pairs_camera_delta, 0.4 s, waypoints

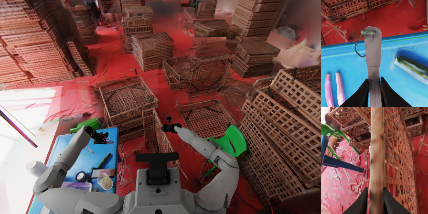R 20 198 1365, -57 12 81, 82 12 56, 19. L -488 316 1296, 44 62 65, 3 72 -70, 15. Camera 1486, -1 -69 -72

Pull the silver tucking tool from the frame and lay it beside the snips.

R: position x=-3 y=+1 z=-1 rotation rx=-0.1 ry=-0.6 rz=-0.2 grip=-19 | L: position x=-59 y=+28 z=+59 rotation rx=-0.1 ry=-5.0 rz=-2.0 grip=-15
